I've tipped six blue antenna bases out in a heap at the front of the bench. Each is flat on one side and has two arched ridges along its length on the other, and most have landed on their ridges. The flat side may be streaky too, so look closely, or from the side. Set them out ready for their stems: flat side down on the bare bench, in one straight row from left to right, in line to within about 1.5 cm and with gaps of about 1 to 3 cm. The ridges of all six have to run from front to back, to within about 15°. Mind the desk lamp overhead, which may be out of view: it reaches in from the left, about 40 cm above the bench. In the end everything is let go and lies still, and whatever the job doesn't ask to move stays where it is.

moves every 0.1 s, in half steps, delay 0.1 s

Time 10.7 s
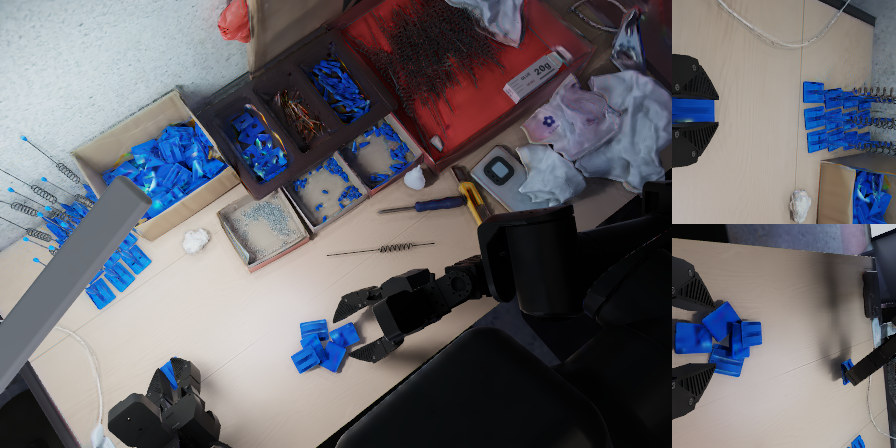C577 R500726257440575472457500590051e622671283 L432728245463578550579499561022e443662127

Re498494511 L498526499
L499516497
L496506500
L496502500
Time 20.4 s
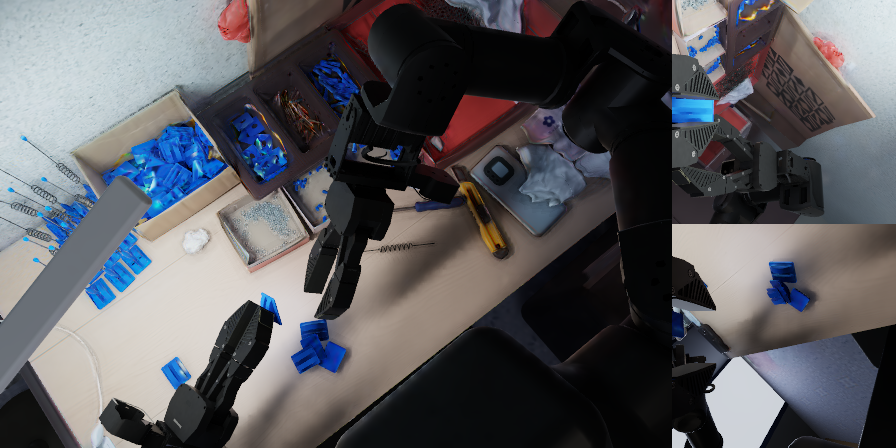C577 R490692264466563430527435429051e578653322 L471691265545503589565430470022e450667126

R517574468549530441500e441408532 L458554477459470529490
R528584472553532434500e424424522 L458554477458472528490
R534586471554530432500e407448508 L457554479458472528490
R537584469553528434500e392472494 L457552482459472529490e502496497
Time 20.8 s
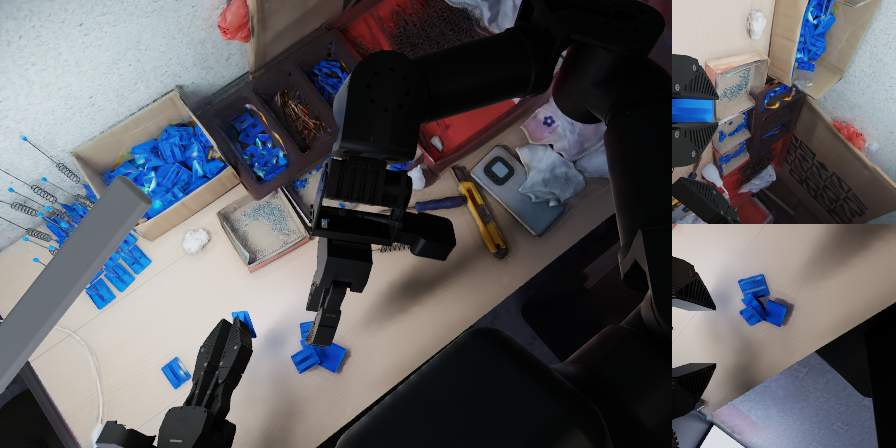C577 R490702258478586454495452412051e568642325 L460704260519540590582443508022e449657120

R533574464546522442500e387494479 L459550483459472529490e494514510
R524560460538518453500 L457546486461472530490
R513556463537520457500 L459548487459472529490
R511556467534518462500 L462548489460474528490
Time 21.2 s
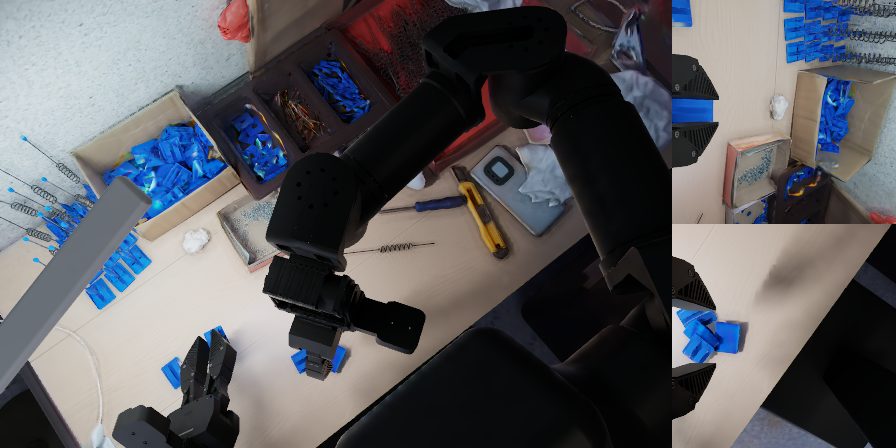C577 R495716252510598485465490407051e547641321 L449717255487568572586471542022e447660123

R509556468529516466500 L463546492463476527490
R507546481518510478500e435498461 L473546498474482520490
R503536488508504491500e461486479 L486544503486488512490
R499518506 L495540501492494505490
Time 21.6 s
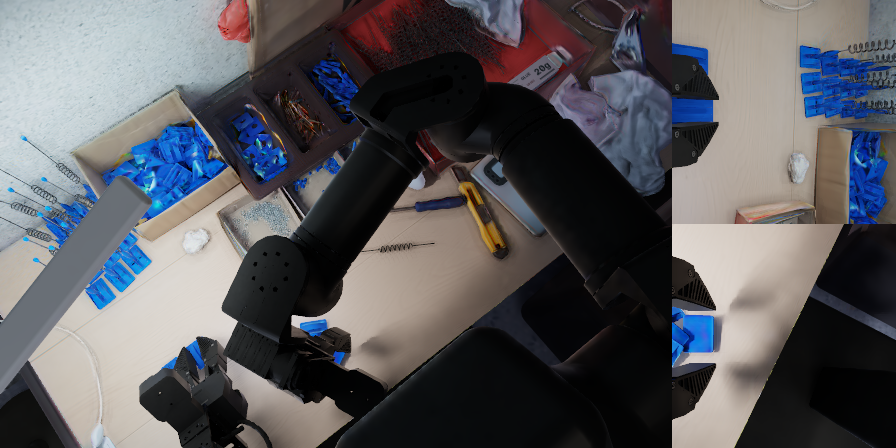C577 R496726246529596499457513411051e531643313 L442727253464578551580498560022e446673133

R501506503 L502534501
R497500501 L500522500
R497500501e491484499 L503514499
Re491484499 L503506499
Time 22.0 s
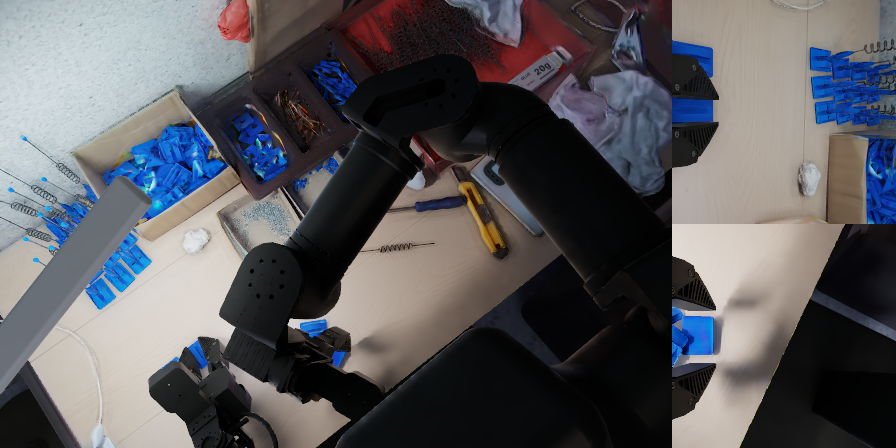C577 R497727246530595501456514411051e529642312 L441732253462579549579500561022e448677135

R497502505
hold
hold
hold
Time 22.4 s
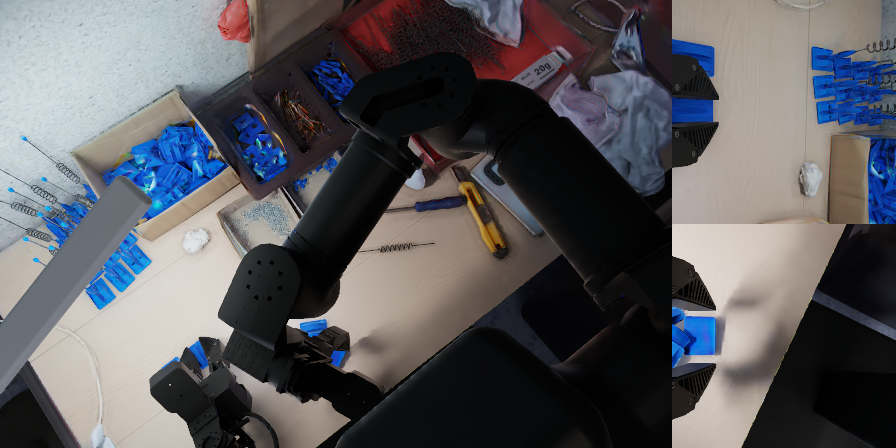C577 R496727247529596501456515411051e528640312 L441733253462579549579500561022e448677135

hold
hold
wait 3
R500516504 L500500500500500500514
R499532509 L500498500500500500509
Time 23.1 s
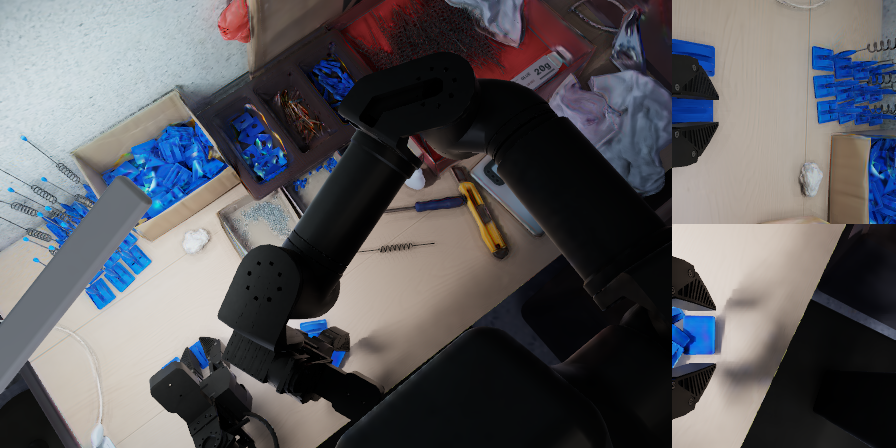C577 R496728247529596501456514411051e528640312 L441733253462579549579500561022e448677135

R502534508498502499500 L500488500500500500506
R504530505 L500478500
R503520502 L498468503
R504514500 L496464502
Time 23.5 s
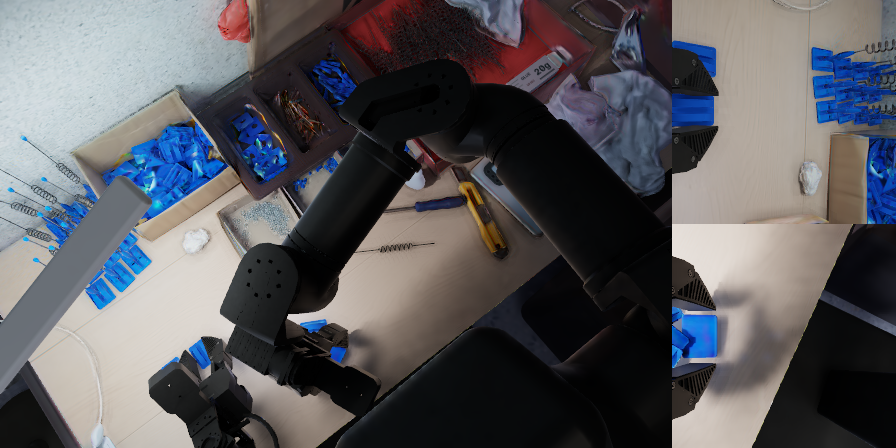C577 R496733248529596500455514412051e529642311 L442731252463579548579500561029e448676135

R503506499 L495470504
L498478503
L498488503
L499492502
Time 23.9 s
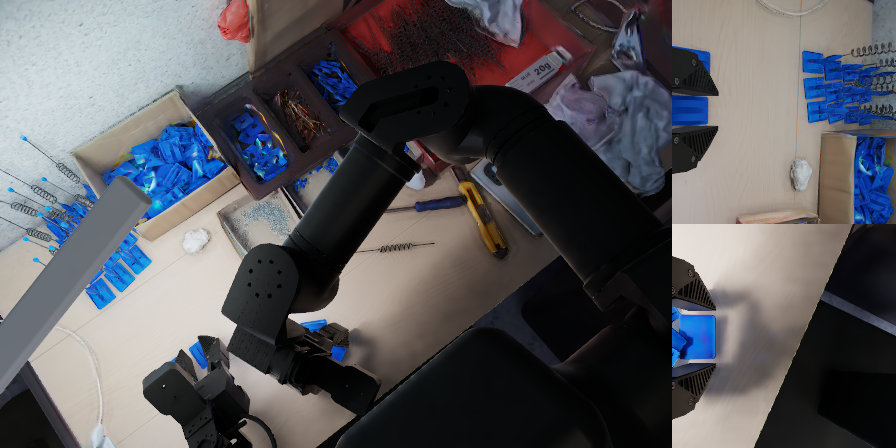C577 R496735248529596500455514412051e529643311 L442726253463579548579500561029e446676136

L497496501
hold
hold
hold
R500500500500500500485 L519476507508496475500
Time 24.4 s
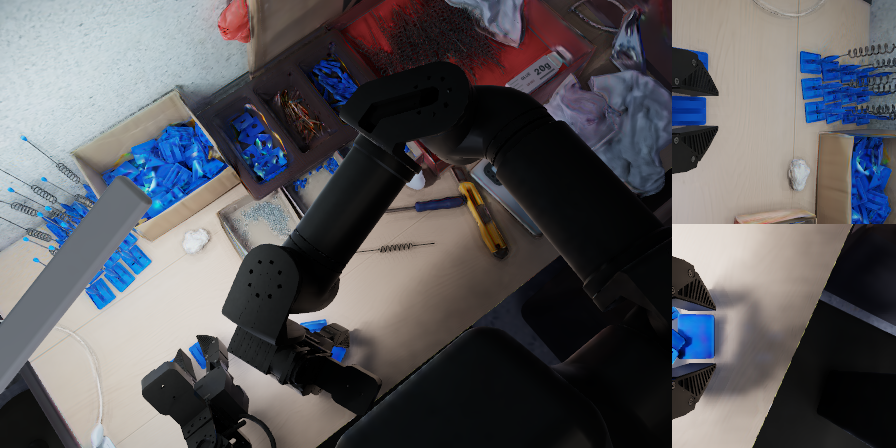C577 R496735248530596500456514412051e529643311 L441726253462579549579500561029e446675136

R500500500500500500485 L537454513516492446500
R500500500500500500488 L529440517518490443500
R500500500500500500495 L526442515518490443500
R502500501 L529442515518490443500
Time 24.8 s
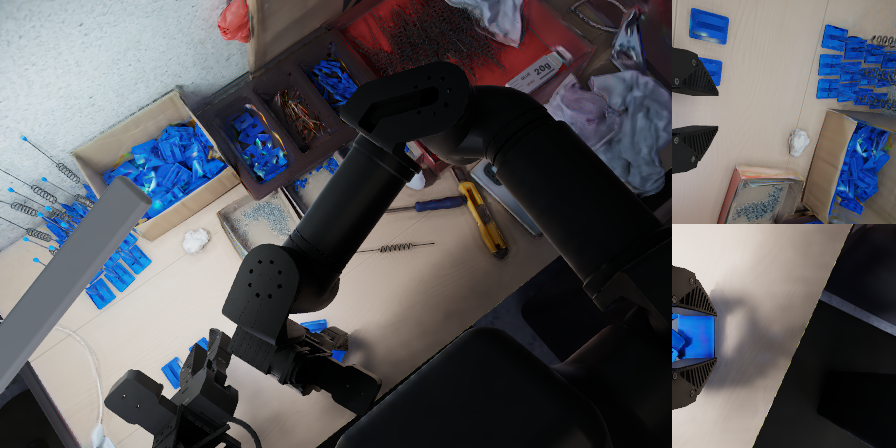C577 R496735248530596500456514412040e529643311 L450717256491582556570465562029e445672133

R503498499 L526448511516488442500
R508490498 L527448514516488442500
R512482495502500501506 L527448514516488442500
R506464501498498511500 L530448513517488440500e535516493
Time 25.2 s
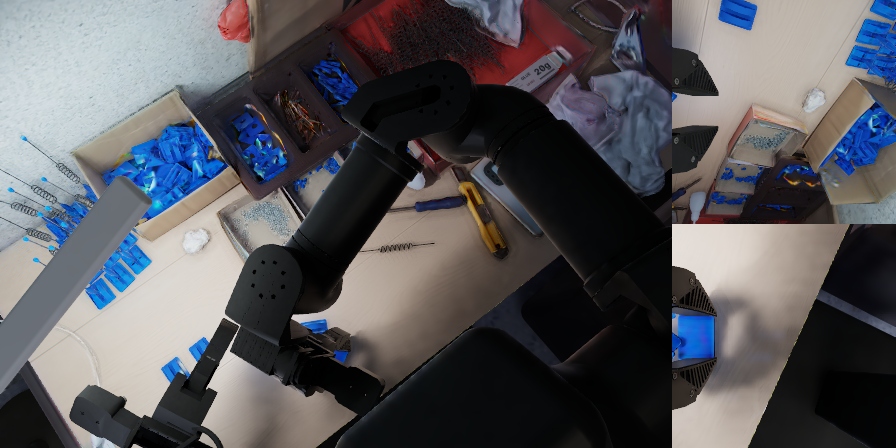C577 R498734248530595500456514412040e531642312 L459704259523571566542432559029e448670129

R496450507494496522500 L531450514515490439500e538520495
R483442520488492544500 L533450515515490439500
R480438525482488557500 L533448515515490439500
R484436530482486561500 L540460515512492449500
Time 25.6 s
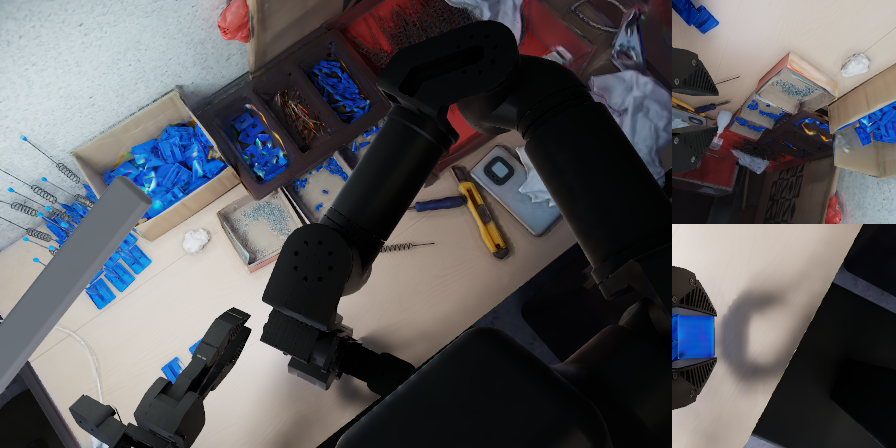C577 R496725249507600494459498409039e542637320 L466692262545547576503414551029e455674128

R482436531481486563500e657488542 L544472517509494461500
R482436531482486561500e668498523 L540484515506496478500
R482438531482488561500 L534494513502498492500
R484438530481488563500 L519498507
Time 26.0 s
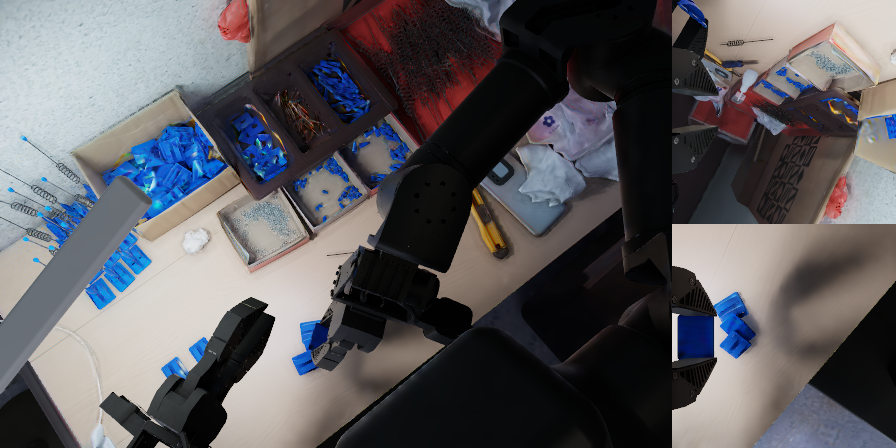C577 R491712255463591479478470407039e573634327 L474687265551531580481413546029e461677129

R488440532480488560500 L508498502
R488442532481488559500
R485442533481488559500
R487444534481490559500
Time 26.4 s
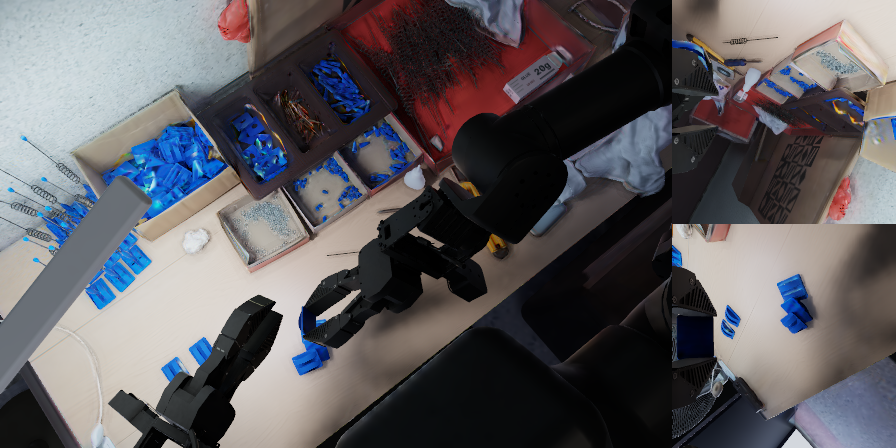C577 R487698260431561461507452412039e602633322 L476687265551531580480413546029e462678129

R488448532481490559500
R495468525484492542500
R497482517488496528500
R497490510494498515500
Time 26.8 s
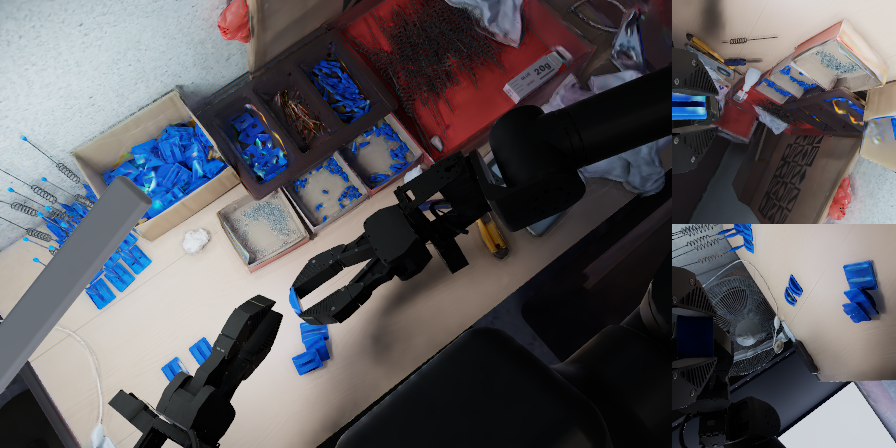C577 R484688265417527450533450420039e613634316 L476687265551531580480413546029e462678129

hold
hold
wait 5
L511500504
L521500508499498502500
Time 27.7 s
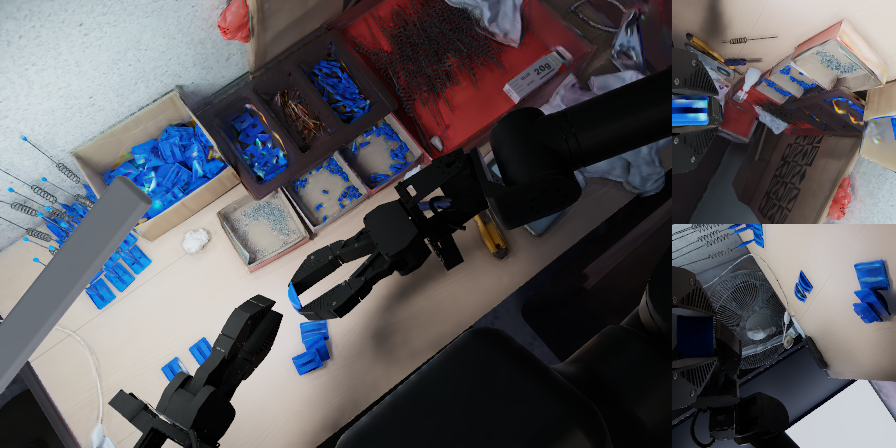C577 R484687266417522449535450421039e613635316 L476687266551531581480413546029e462678129

L525498508
L524496507
L516498505
L511498504
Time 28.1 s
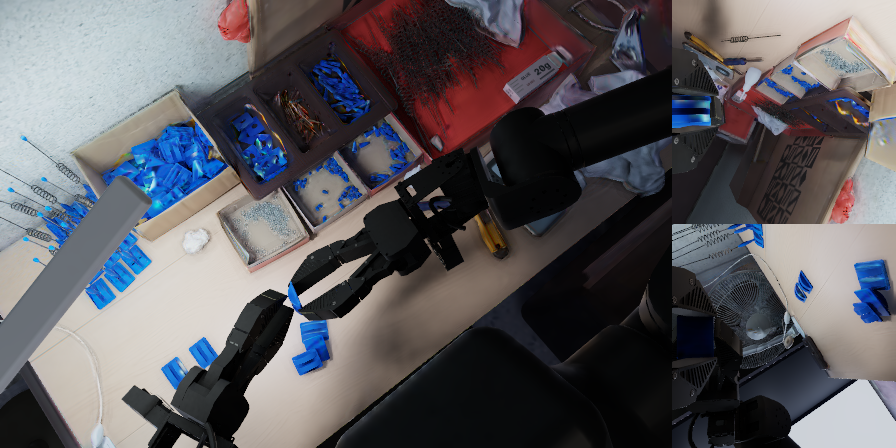C577 R484687266417522449535450421039e613635316 L480687267550531581480413546029e464679130

L506500501
hold
hold
hold
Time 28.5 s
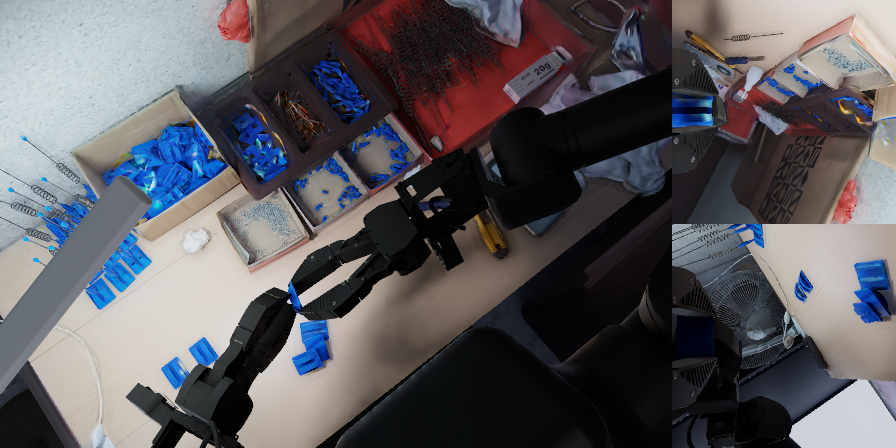C577 R484687266417522449535450421039e613635316 L481687268550531581480413546029e465680130

L500500500500500500482
L500500500500500500482
L500500500500500500486
L500500500500500500491
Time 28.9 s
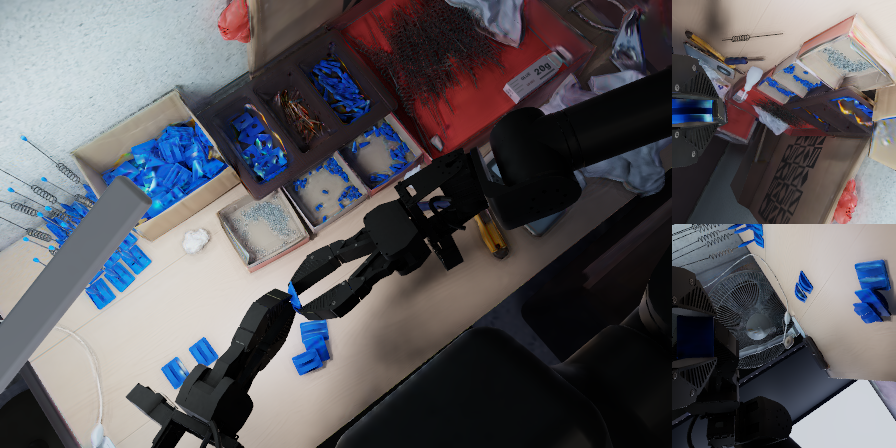C577 R484687266417522449535450421039e613635316 L481687268550531581480413546021e465680130

L500500500500500500491
L500500500500500500491
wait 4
R503500499500500500514
R503500499500500500513
R513502505503500499510 L490504497500500504490
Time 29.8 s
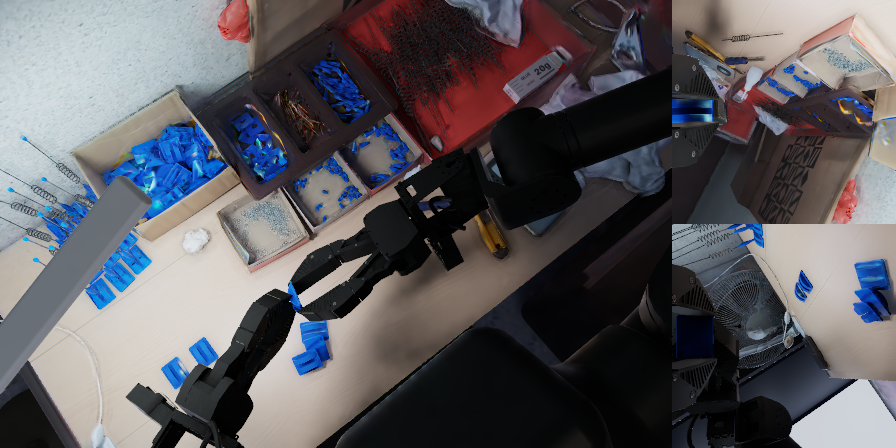C577 R484687266417522449535450421045e614635315 L481687268550531581480413546022e464680130

R523504509504500498500 L484506493498500508490
R522520502517498487500 L469526489492502525490
R517532491530494476500 L462542489488506544490
R507534481542492472500 L458548492485510556490
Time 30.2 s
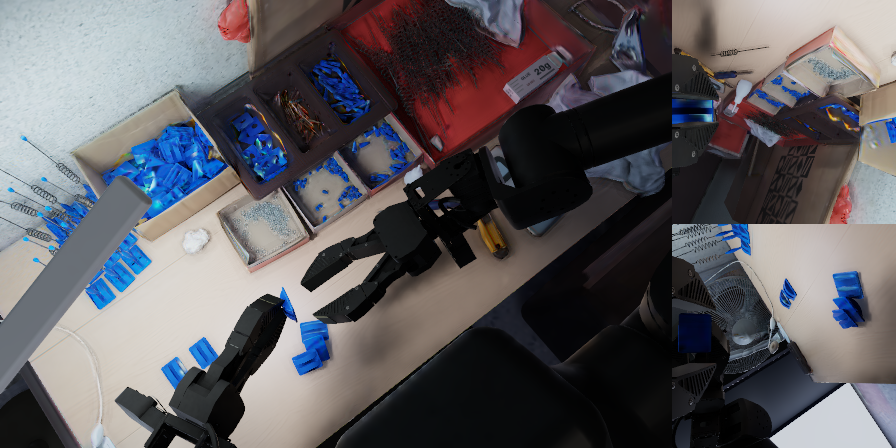C577 R489692266420533450532453418051e615633315 L477691266546541579492414550022e461678130

R501536475548490470500 L460550493485510561490
R501536468549488469500 L462552494484510562490
R498536468549488469500 L466552494482510561490
R499538467550486467500 L466550494482512561490
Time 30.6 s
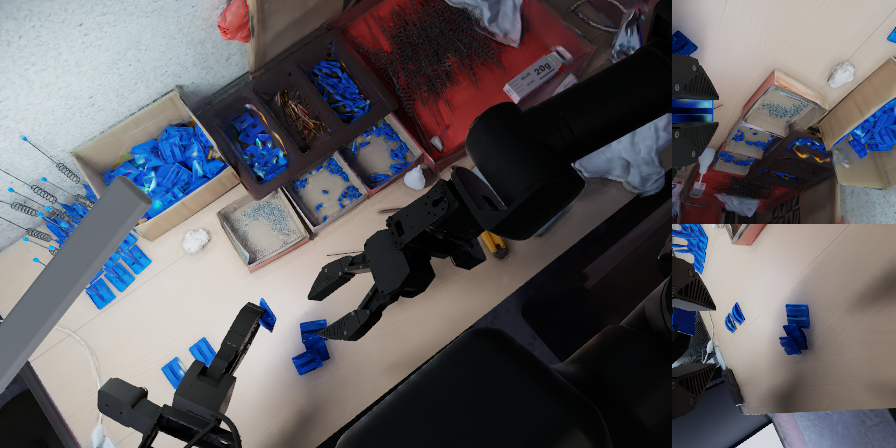C577 R490702262435567464527475407051e601632321 L467703264526568569533427560022e452677133

R499540467548486466500e310516534 L468550495482512561490
R497540470547486468500e299516509 L466552494482512561490
R496542463544486468500 L471552494482512561490
R500536472534490474500 L469554493482512561490e504528537
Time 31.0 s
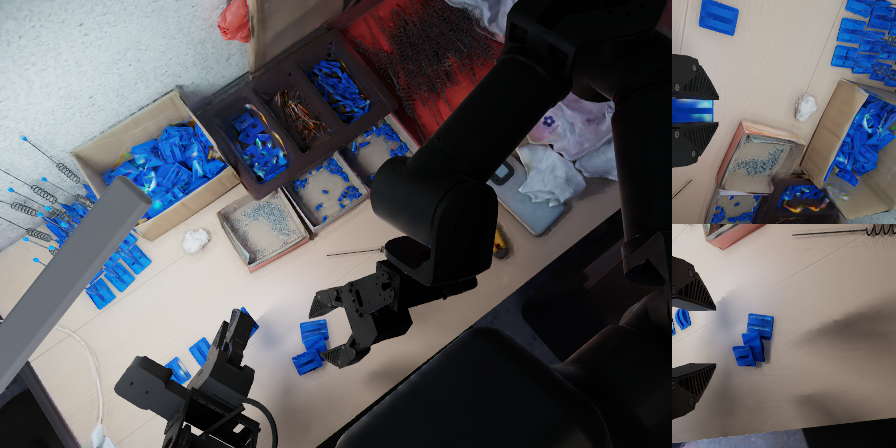C577 R491711256458590488531501405051e566634327 L458715262494582558565460564022e446679140

R498526480525492482500 L474556494481512559490
R496512495514496492500 L479556497485508545490
R497502498 L488556497489508531490
L495550497493504516490
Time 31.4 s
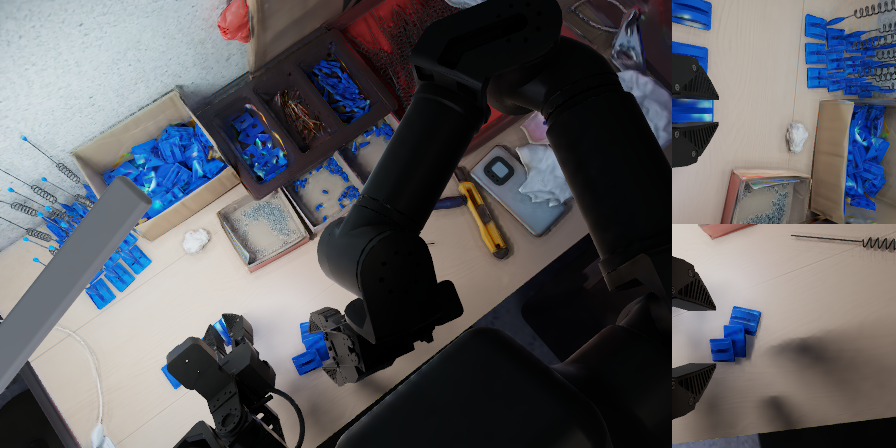C577 R492716252468595499536511407051e544633322 L452725261466580550578495562022e448684145

L502542497
L501526498
L500518496e516504493
L500508500e515504495
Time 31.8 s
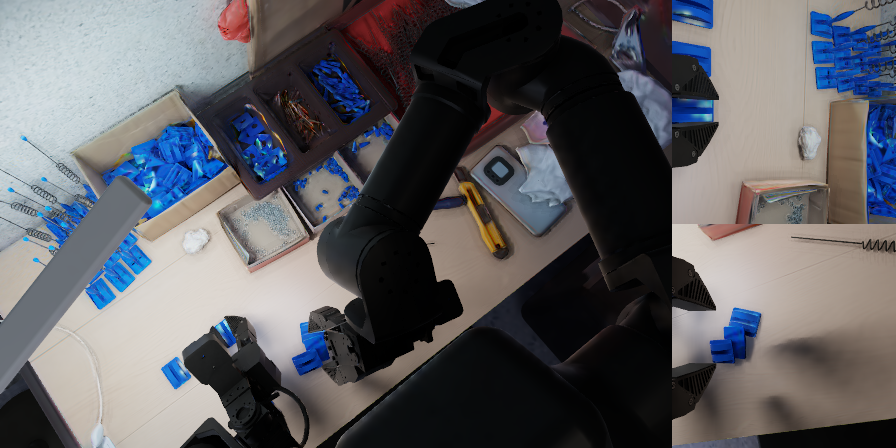C577 R491716253468595500536512407051e544632322 L452732261463579549579500561022e449685146

L499504497
hold
hold
R500500500500500500489 L498500499500500500514
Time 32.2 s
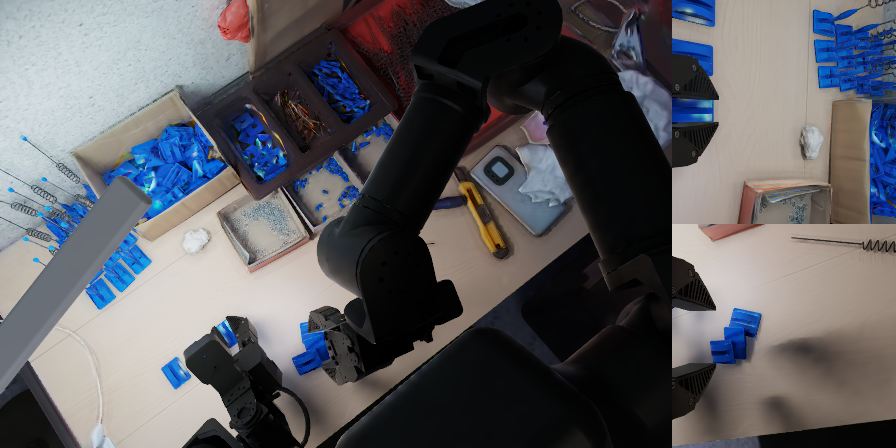C577 R491716253468595500536512407051e544632322 L452733261463579548579500561022e451685145

R500500500500500500489 L498498499500500500509
R498504496502500497491 L495482497500500500506
R495506492505500496500 L491466495
R482516475517498487500 L467454478
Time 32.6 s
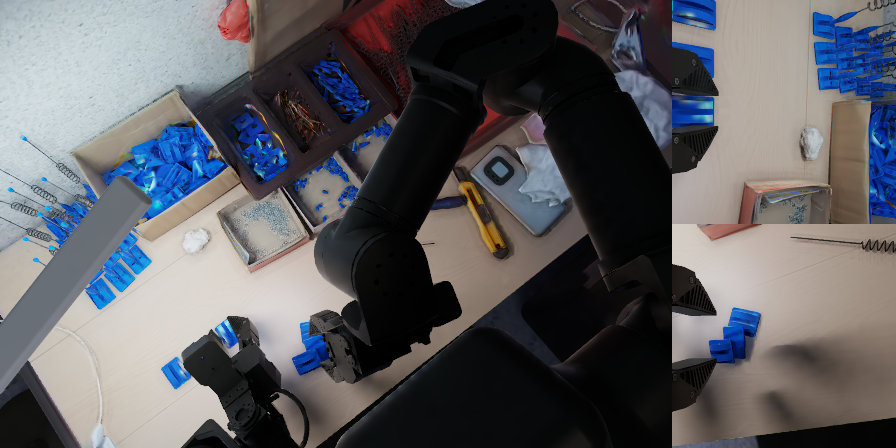C577 R491716252469595501536512407041e541632320 L452731260463580548579500561029e450684144

R474526461527494479500 L442448461e461444451
R468534456528492480500 L439460457e465438449
R470538464525494482500e416564410 L450470463
R483532478515496490500e469588447 L475486480
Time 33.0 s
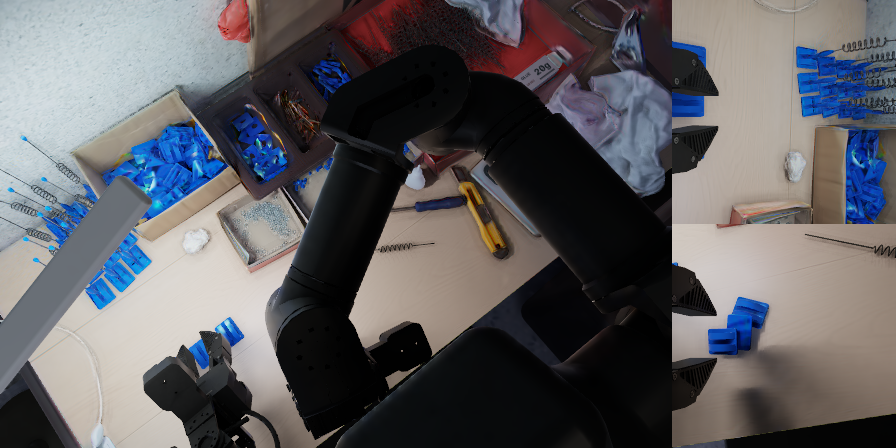C577 R486721247481597518541524412041e522632308 L442722253463579549579500561029e444675138

R499530474499500495500 L490494494
R503516488
R501504494
hold
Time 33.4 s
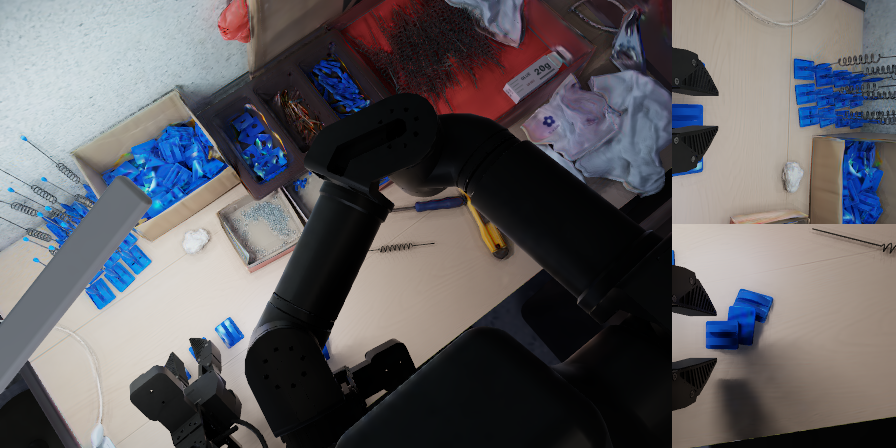C577 R485726244485597521542526413041e519643302 L440721251463579548579500561029e441671135

hold
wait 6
R495516504501500498489 L484500488
R492532509503502499489 L467500473
R495534509501504498492 L465502472
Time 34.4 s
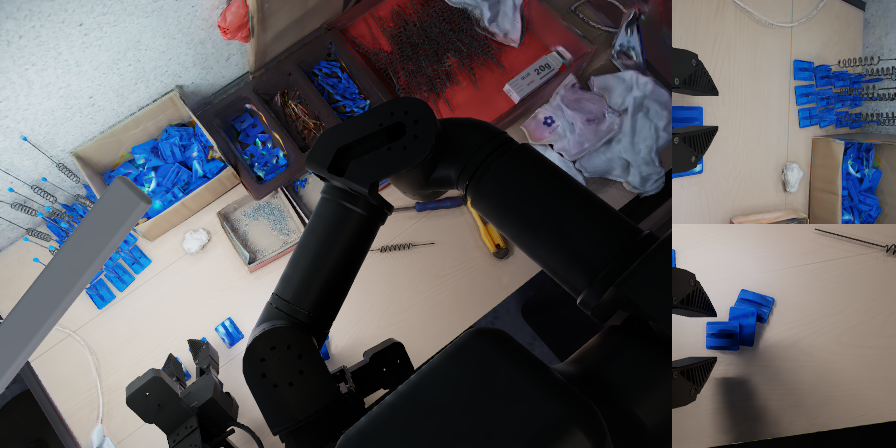C577 R484728244485596522543526413036e519645301 L438721250463579549579499561029e441669134

R498528508 L477502480
R499520506 L490502489
R502514504 L496500495
R502508501
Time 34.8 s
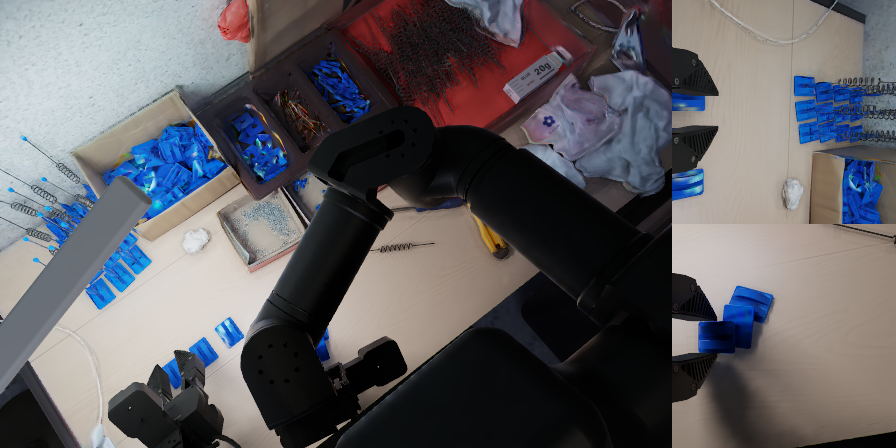C577 R483732246485596522542526413031e520648300 L434721247463579548579500561029e439663130

R501504503
hold
hold
hold
R502502501500500500481
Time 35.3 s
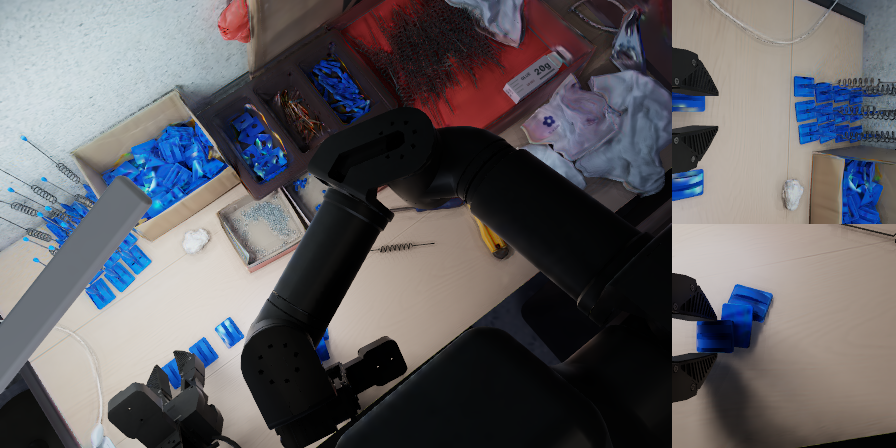C577 R483733246486596522542526413031e520649300 L434721247463579548579500561029e439663130

R502502501500500500481
R502502501500500500486
R502502501500500500491
R502502501500500500491
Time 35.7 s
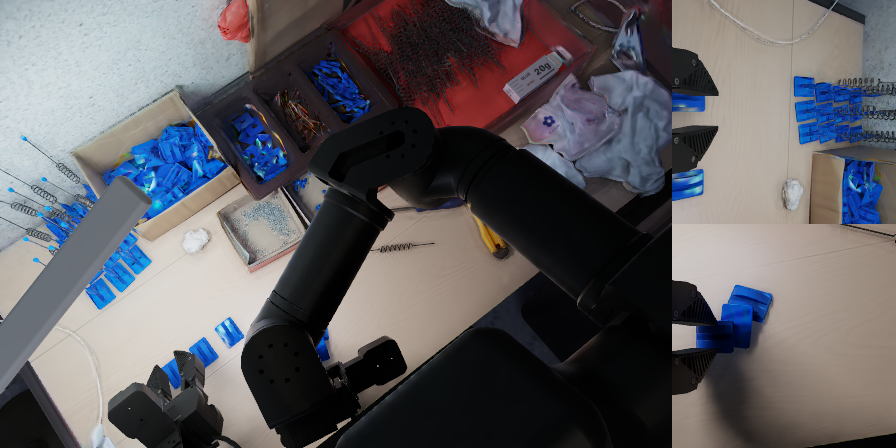C577 R483733246485596522542526413022e520649301 L434721247463579548579500561029e439663130

R500502500500500500491
R500490500
R500480500
R498470511498510503490
R494464522497522505490e511458532
R495474544494540510490e538464550
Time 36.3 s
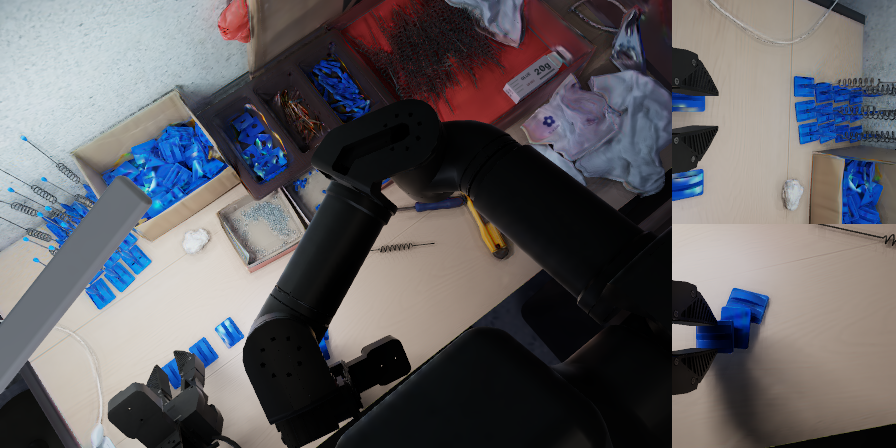C577 R484729246487597521537525411022e522647303 L434721247463579548579500561029e439663130

R493486563495554516490
R499496569491560515490
R501496561489560514490
R500498563489562514490e578500544
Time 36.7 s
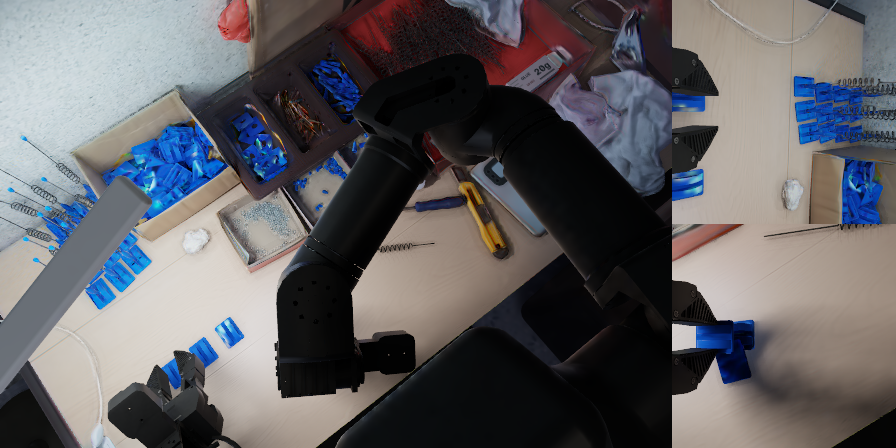C577 R483727259485596522498522402022e534645314 L434721247463579548579500561029e439663130

R499498560489564514490e575496538
R500496567491562515490
R502498564489562514490
R501498561489562514490
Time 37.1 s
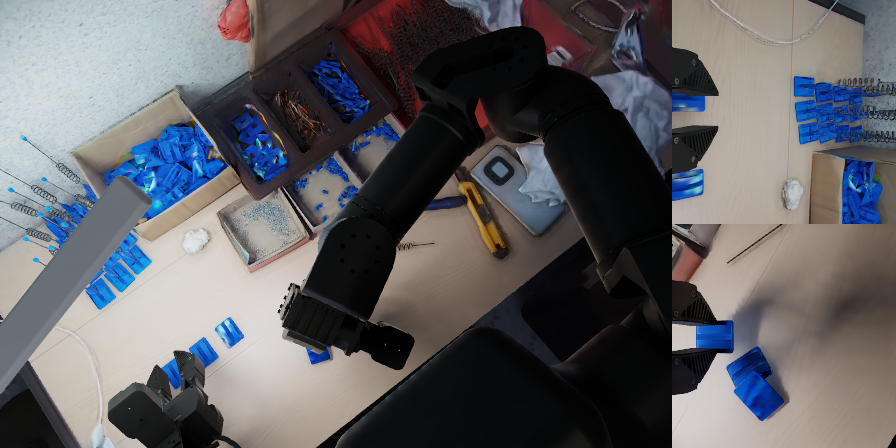C577 R483727272485597521453512413022e550647321 L434721247463579548579500561029e439663130

R499500560489560514490
R501510545491546511490e545508506
R499520532493532508490e527506502
R501528514498514503490
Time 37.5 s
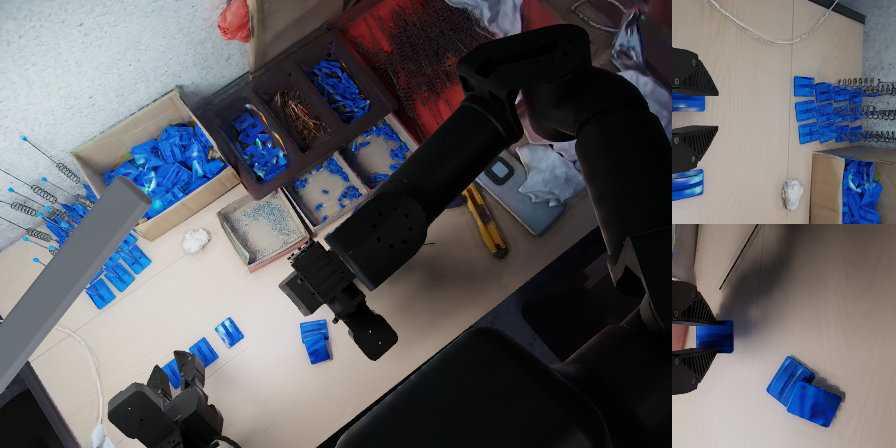C577 R483729282484597520423501436022e562650323 L434721247463579548579500561029e439663130

R501530505
R501522498
R498512499
R498504499
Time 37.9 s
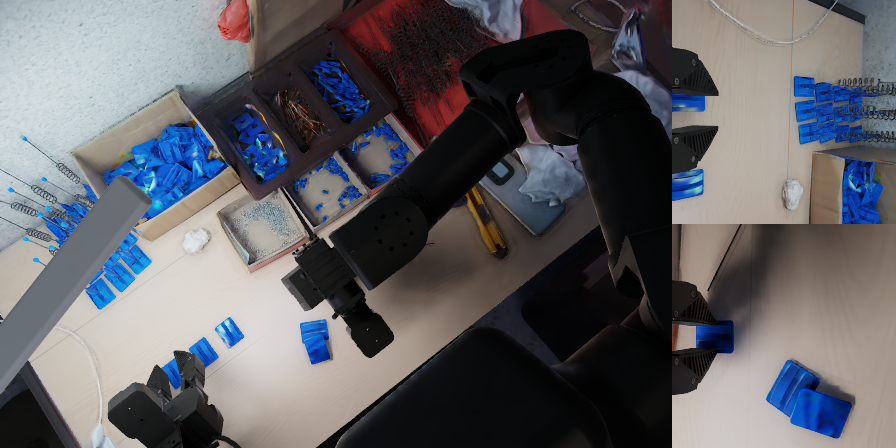C577 R483734284484597521421500439022e563652322 L434721247463579548579500561029e439663130

R498500499
hold
hold
R498500499500500500521
R498500499500500500521
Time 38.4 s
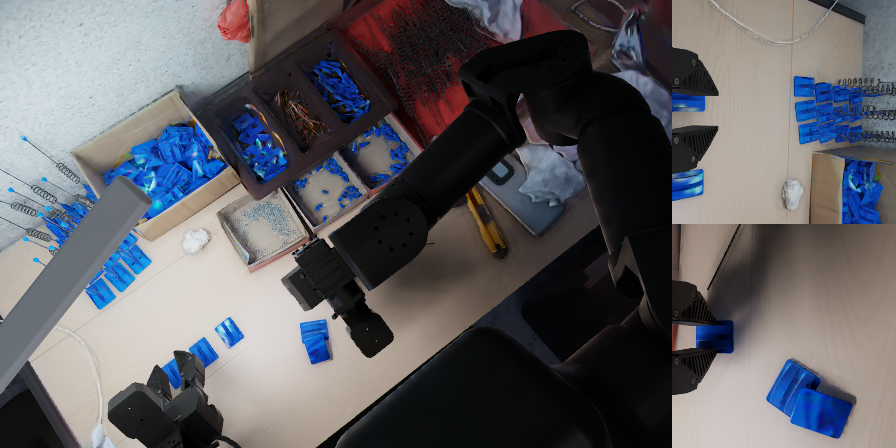C577 R483734284484597521421500439023e563652322 L434721247463579548579500561029e439663130

R498490499500500500516
R498480499500500500506
R499470486494504499500
R501462475489508496500
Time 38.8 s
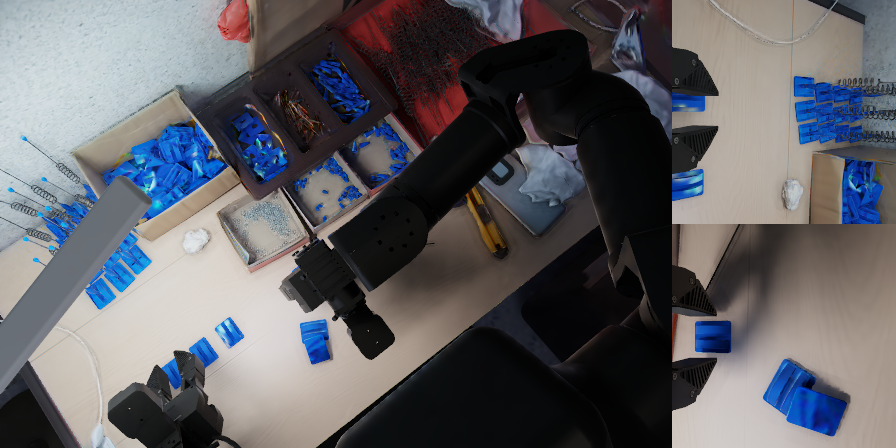C577 R484733282485597519421500439040e563652322 L434721247463579548579500561029e439663130

R506466443477518488500
R510472413466524482500e466506491
R512476393461526479500e463514487
R511476395461526479500
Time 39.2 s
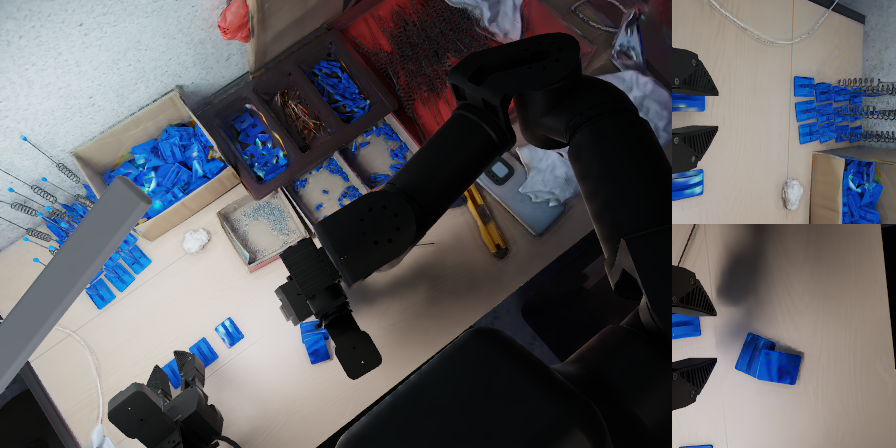C577 R487727269498600501413499451040e559653321 L434721247463579548579500561029e439663130

R511488407465522481500
R511498418470520484500
R506508450482514491500
R502514478492504498500e493498500
